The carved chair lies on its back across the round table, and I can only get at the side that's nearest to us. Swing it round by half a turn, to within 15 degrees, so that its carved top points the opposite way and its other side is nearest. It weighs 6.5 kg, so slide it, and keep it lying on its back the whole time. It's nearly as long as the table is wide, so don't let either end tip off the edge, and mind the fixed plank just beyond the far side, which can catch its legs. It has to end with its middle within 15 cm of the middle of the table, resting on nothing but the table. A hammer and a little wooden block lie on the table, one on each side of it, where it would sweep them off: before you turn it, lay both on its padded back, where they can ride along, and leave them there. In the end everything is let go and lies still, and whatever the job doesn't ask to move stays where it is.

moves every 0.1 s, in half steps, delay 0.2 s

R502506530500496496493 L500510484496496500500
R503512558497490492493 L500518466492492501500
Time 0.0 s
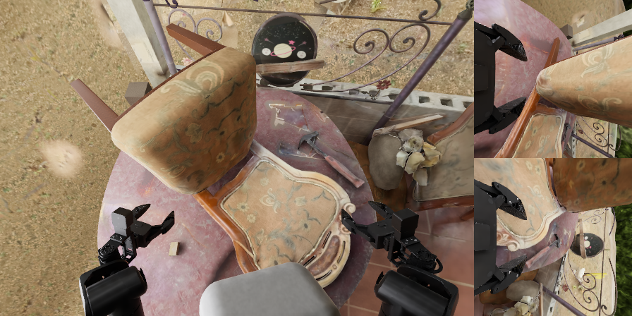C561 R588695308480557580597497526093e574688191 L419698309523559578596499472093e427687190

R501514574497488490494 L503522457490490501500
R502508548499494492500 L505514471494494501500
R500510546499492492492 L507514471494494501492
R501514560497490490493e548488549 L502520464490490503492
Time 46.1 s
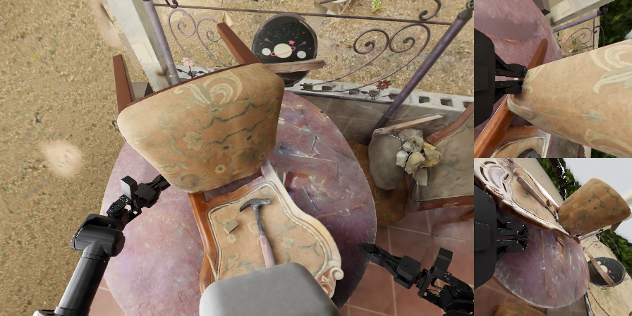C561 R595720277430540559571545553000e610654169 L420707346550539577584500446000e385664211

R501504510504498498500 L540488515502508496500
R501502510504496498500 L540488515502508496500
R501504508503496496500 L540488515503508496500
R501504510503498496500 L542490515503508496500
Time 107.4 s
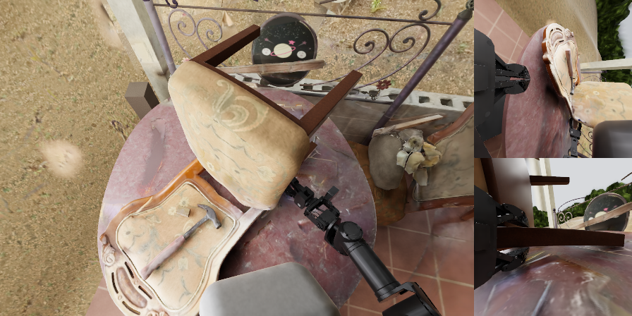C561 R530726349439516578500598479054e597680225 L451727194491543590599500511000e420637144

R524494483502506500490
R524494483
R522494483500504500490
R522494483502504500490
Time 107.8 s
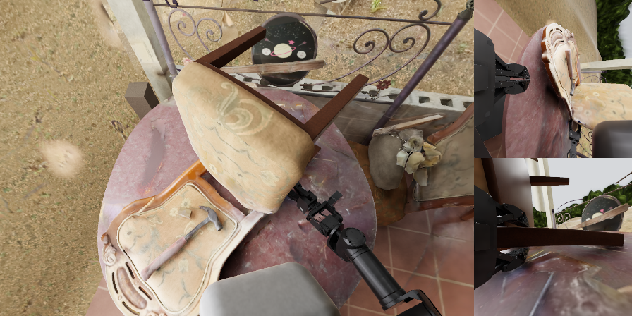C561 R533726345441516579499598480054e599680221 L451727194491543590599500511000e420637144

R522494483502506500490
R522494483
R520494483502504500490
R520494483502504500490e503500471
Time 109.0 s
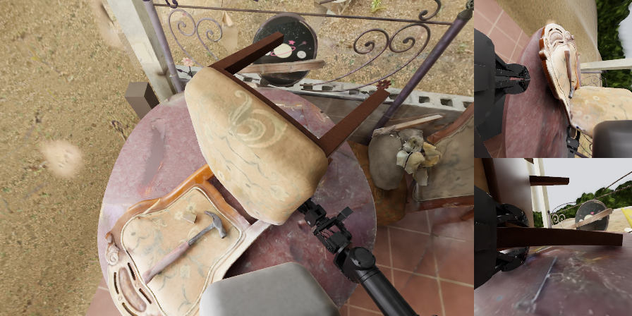C561 R541726333447516583498598479054e604677206 L451727194491543590599500511000e420637144

R520494481502504502490
R518496482502504502490
R518496484502506500490e499496474
R516496486
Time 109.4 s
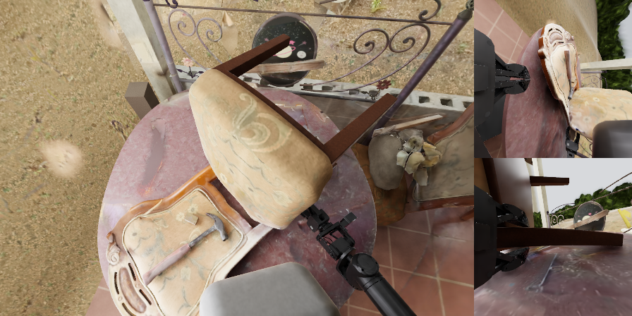C561 R544726329449516584497598480054e605676202 L451727194491543590599500511000e420637144

R515496488
R513496492
R513496492500504500490
R513496492
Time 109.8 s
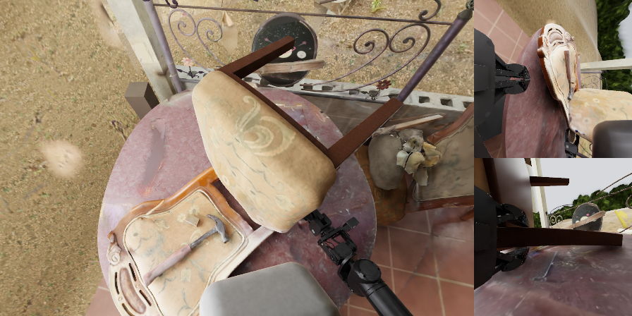C561 R546726326451516586497598480054e605675199 L451727194491543590599500511000e420637144

R511496495
R509496495
R511496495
R510496497
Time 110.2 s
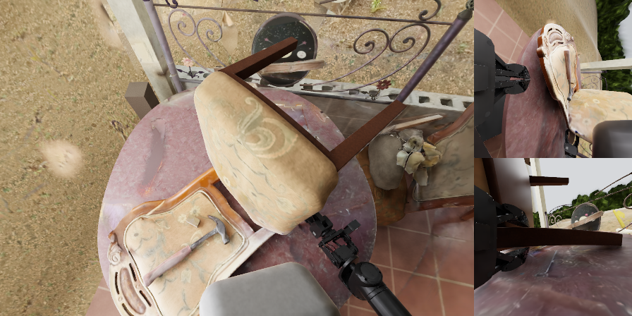C561 R547726324452516586497598480055e606674197 L451727194491543590599500511000e420637144

R508496501
R506494503
R506496503
R506496503
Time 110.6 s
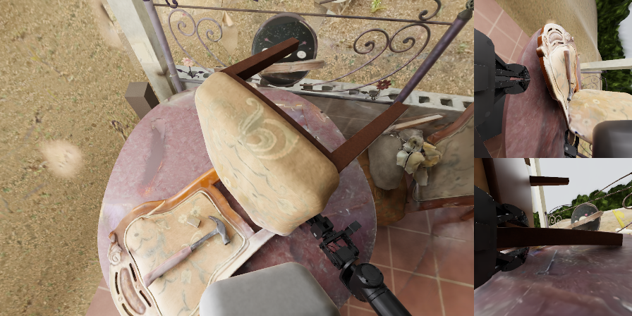C561 R547726323452516586496598479055e606674196 L451727194491543590599500511000e420637144

R506496503
R506496503
R506496503
R506496503
R506496503
R506496503
R506496503
R506496503
R508496501
R510496497502504500490
R511496493
R513496490
R514496486502504500490
R516496482
R518496480502506500490
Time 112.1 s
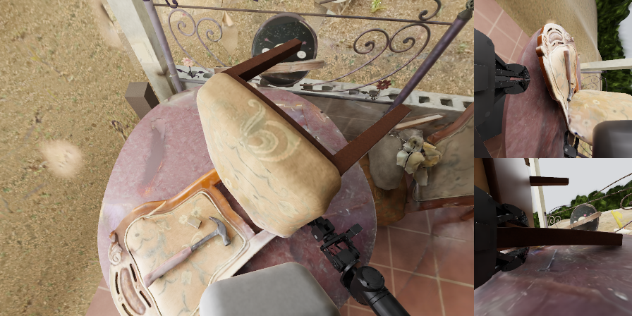C561 R548726321453516587496598480055e607673194 L451727194491543590599500511000e420637144

R518496480
R516496480500504500490
R516496480500504500490
R516496480502506500490
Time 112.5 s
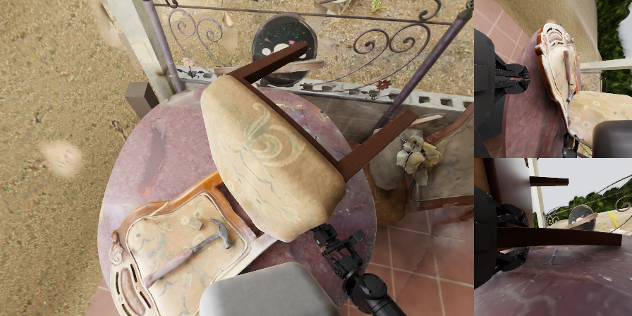C561 R551726316455516588496598480055e607671190 L451727194491543590599500511000e420637144

R516496480
R516496480502504500490
R516496480500504500490
R516498480
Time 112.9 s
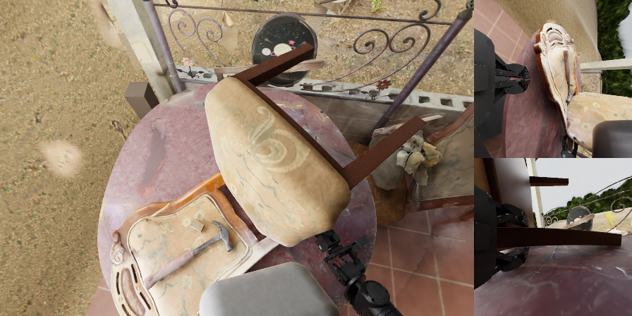C561 R553726312458516589495598480055e608669186 L451727194491543590599500511000e420637144

R514498480502504500490e493494475
R514496480502506500490e491494473
R515496478500506500490
R515498478500506500490
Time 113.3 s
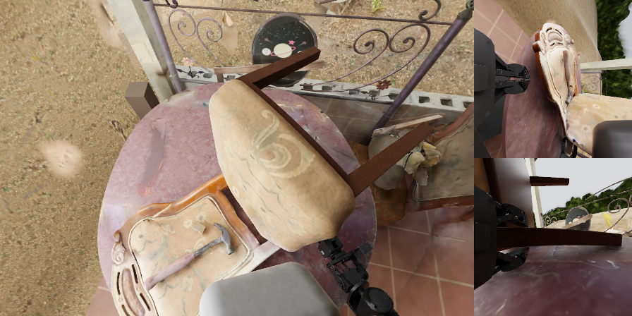C561 R555726308459516590495598480055e608667182 L451727194491543590599500511000e420637144

R513498478
R513498478502504502490
R513498478502504500490
R512498480500504500490
